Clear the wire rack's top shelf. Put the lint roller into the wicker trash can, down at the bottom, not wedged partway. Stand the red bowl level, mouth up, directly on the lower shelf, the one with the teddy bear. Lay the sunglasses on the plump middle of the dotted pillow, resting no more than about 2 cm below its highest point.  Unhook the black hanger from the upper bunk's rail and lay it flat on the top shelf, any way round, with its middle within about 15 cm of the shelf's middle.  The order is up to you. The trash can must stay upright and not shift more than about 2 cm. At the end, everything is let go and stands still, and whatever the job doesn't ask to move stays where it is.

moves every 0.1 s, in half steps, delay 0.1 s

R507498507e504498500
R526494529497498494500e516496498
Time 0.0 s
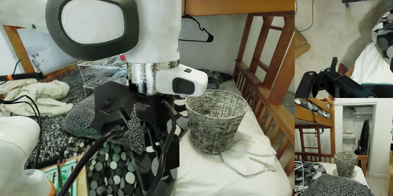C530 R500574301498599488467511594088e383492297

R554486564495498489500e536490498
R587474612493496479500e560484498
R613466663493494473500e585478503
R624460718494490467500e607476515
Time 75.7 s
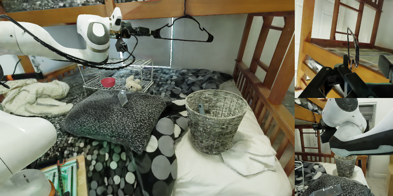C530 R507521454591520536461515591056e366520355

R512486517506498499500
R508484517506498499500
R508486517506498499500
R508486515506498499500
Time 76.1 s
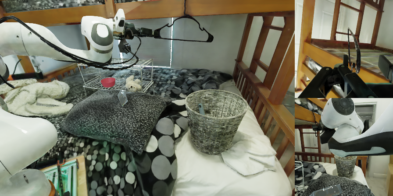C530 R510522455591520535462515591056e368521358

R508486515506498499500
R508486515506498499500
R504486516506498499500
R500482514506496499500
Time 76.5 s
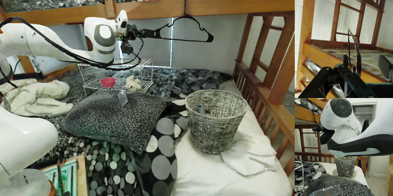C530 R513523456592520535462515591056e370521359

R495480511506496499500
R493478509506498499500
R491478509506498499500
R491478509506498499500
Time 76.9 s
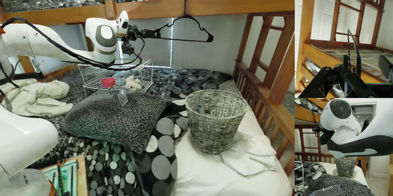C530 R513524456591519536462514591056e371521360

R493482507
R496486502
R498492498
R500494496
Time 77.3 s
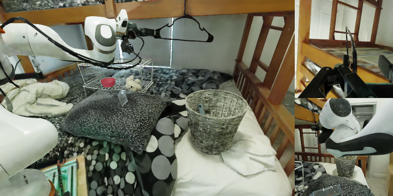C530 R512522458591519537461511591056e371521360

R500496496
R500496496
hold
hold
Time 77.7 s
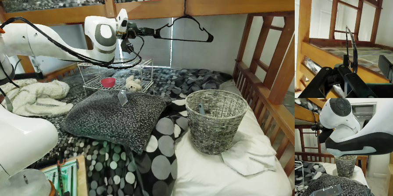C530 R512521458591518537461512591056e371521360

hold
hold
hold
R500502498500500500460
R500502498500500500460
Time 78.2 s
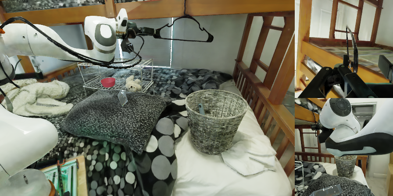C530 R512521458591518537461512591055e371521360

R500502498500500500460
R500502498500500500460
R500502498500500500466
R500502498500500500475
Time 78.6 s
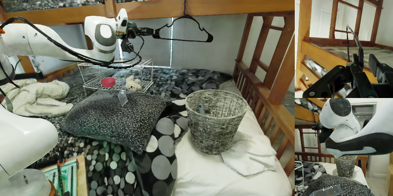C530 R512521458591518537461513591019e371521360

R500502498500500500485
R500502498500500500493
R498502500500500500493
R498502500500500500493
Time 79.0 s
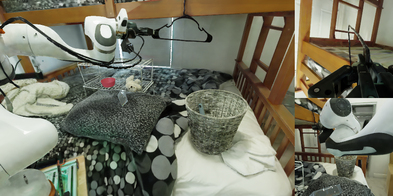C530 R513521457591518537461513591006e371521360

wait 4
R504492483495492505493
R512482466491484507493
R520476449487476510493
R525474442484470514493
R527480442482466518493
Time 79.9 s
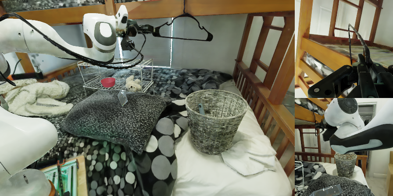C530 R514517452590518539458517589006e372516355

R526486446481464523493
R527492454481462525493
R527498460481462525494
R534502469481462525494
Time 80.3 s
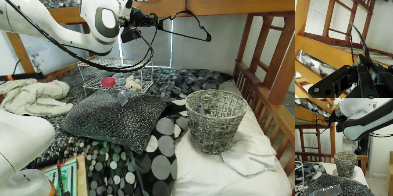C530 R517508441584525549446522581006e381499337

R539506477479464525493
R542504485479466523493
R543500491477466523494
R541494491476466521494
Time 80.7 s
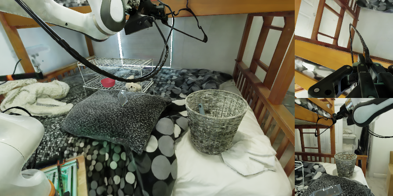C530 R522504433573535559432521570006e396489317

R539486489476466521494
R533474492476468519494
R530466496474472517494
R527458503474476517494
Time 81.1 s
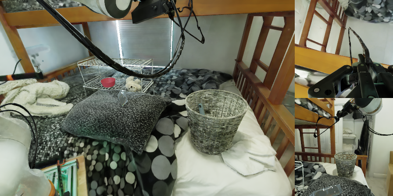C530 R528499427561546565422520559006e405488310

R525452509472478518494
R528448511472480518494
R532446510472482516494
R535440508475488511494
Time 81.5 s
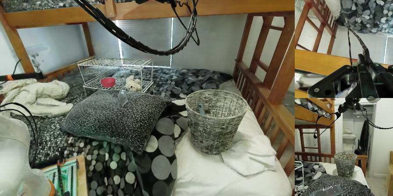C530 R529491425550558564415520548006e410488311

R537438505479492509494
R535438504481496506494
R532438500485500506494
R529438492488502503494
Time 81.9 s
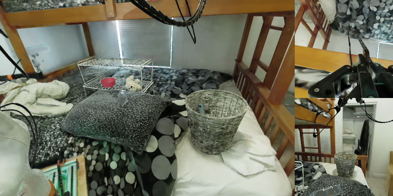C530 R529480426544565562411520541006e417489315

R527440487490504503494
R527460487493506505494
R525480491495506505494
R528500495495506505494
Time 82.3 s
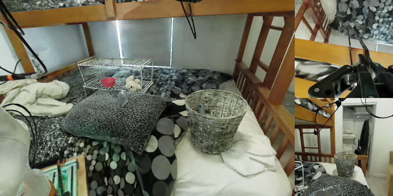C530 R530471425543567561411521540006e422490318

R526508497494506503494
R524510495494508503494
R521510493494508503494
R518508496496506502494
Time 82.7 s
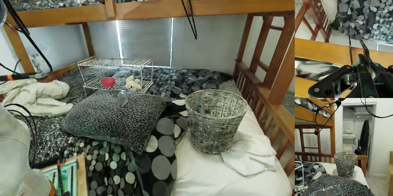C530 R531470425543567560411521540006e424490319

R512504497
R506502499
hold
R496498500
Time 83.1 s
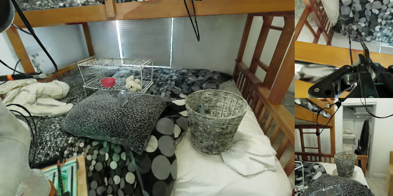C530 R533471424544568558412521542006e426491320

R496500499
hold
hold
hold
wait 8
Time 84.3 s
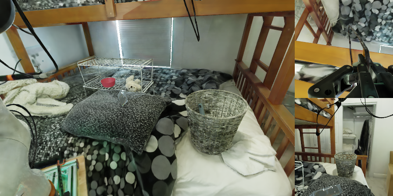C530 R533471424544568558412521542006e426491320

hold
hold
hold
hold
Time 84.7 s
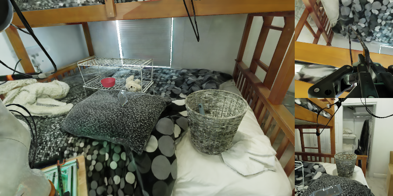C530 R533471424544569558412521542006e426491320

hold
hold
R493498475
R485498445
R476498420
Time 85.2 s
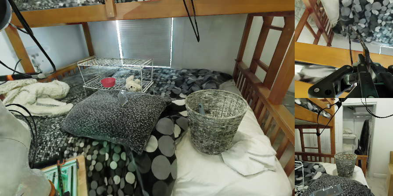C530 R533472422544569558412521542006e424491319

R468498407
R454510407503498506494
R443524414503496512494
R452528441503496510494
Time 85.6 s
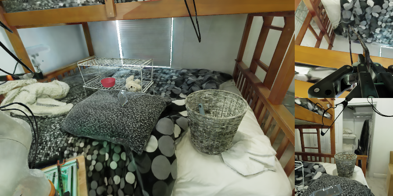C530 R530471410544569558412519543006e416488313

R446542452504494518494
R436552460507494523494
R428560459510492531494
R443544467507494523494
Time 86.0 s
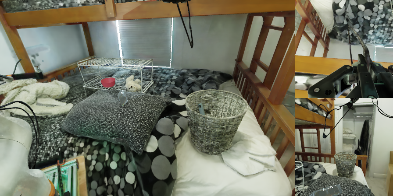C530 R523476402537570561410510543006e408488307

R439546477509494525494
R430552491510494529494
R429554497510492531494
R429558511512494535494
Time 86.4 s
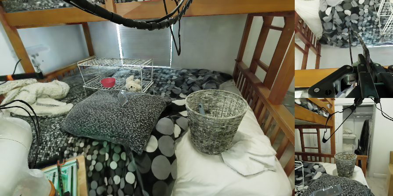C530 R515484398526572565409496542006e402488303

R427558527513494537494
R430554537513494537494
R430552549513496537494
R433548557513496537494
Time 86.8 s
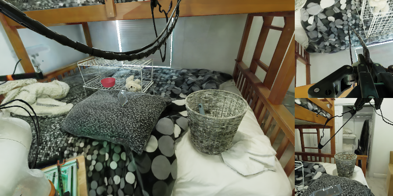C530 R506493401513571569410478539006e398488301

R433548563515496536494
R448532551512496529494
R450532553510498529494
R449530559512498529494
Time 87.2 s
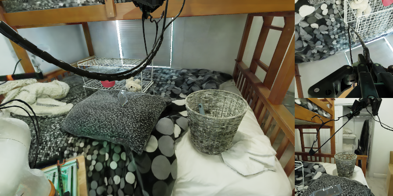C530 R498501408500568573414462535006e398488300

R442536570512498533494
R455528558509498525494
R459530562509500527494
R460530567512500529494
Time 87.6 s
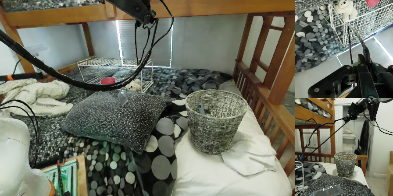C530 R490508414489564576420449532006e398488300

R455536576514500532494
R466528565511500525494
R466532567509500525494
R462532569510500529494
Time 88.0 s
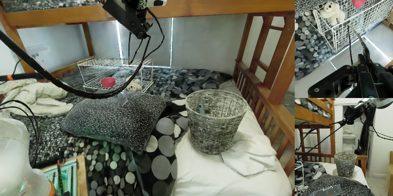C530 R484514422479558579428437528006e399488301

R453536576512500533494
R464526565509500525494
R464530565509500525494
R462530569511500527494
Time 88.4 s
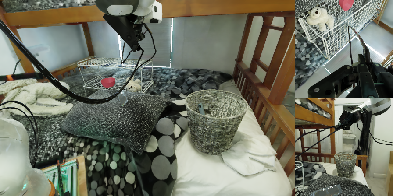C530 R477521430471551581437426524006e401488302

R455534576512500533494
R466528565509498525494
R464532565509498525494
R462532569511498525494
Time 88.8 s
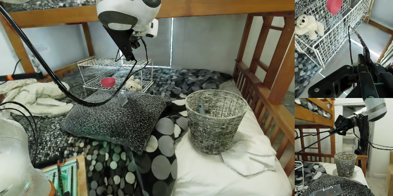C530 R471527437464543583449417521006e404488305

R455536576514498529494
R464530565511498521494
R464532567511498523494
R463532571513498525494
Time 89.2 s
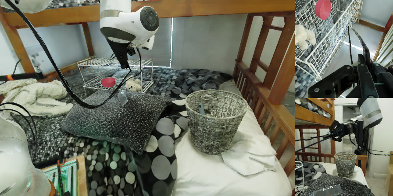C530 R465533445458534584461410517006e407488308

R455538576514496529494
R464530565511496521494
R464534567511496523494
R461532571513496525494
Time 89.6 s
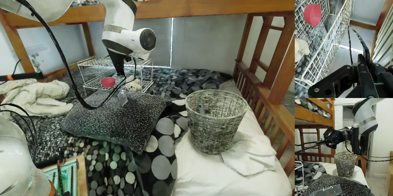C530 R459540452453524585473405512006e412488312

R453536578516496528494
R460530566513496523494
R464534569511494523494
R469534572513494523494
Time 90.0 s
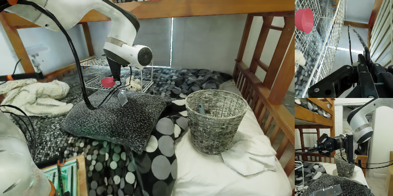C530 R453547460451514586485401508006e416489318

R468536581513494525494
R475526574513494521494
R486532578512494515494
R497534585512494513494
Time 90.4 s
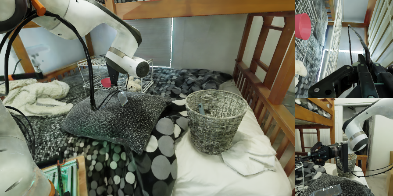C530 R449555467450507586495400506006e422491325

R503540590511494511494
R504530580511494509494
R505530576511494507494
R507524570509496505494
